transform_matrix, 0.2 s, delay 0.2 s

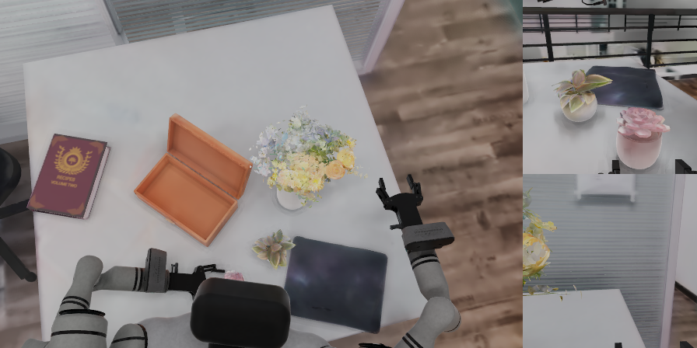R 426 -335 211, 94 23 -25, 24 -97 2, 64. L 163 70 27, 9 -90 -42, -99 -10 0, 64. Camera 32 -36 1234, 35 2 -94, 11 -99 2
right matrix: 0.242 0.240 0.940 0.426 0.083 -0.970 0.227 -0.335 0.967 0.023 -0.255 0.211; gripper: 0.064
left matrix: 0.045 -0.995 0.090 0.163 -0.415 -0.100 -0.904 0.070 0.909 0.004 -0.417 0.027; gripper: 0.064

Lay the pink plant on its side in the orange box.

left matrix: 0.047 -0.994 0.097 0.170 -0.407 -0.108 -0.907 0.031 0.912 0.003 -0.410 0.024
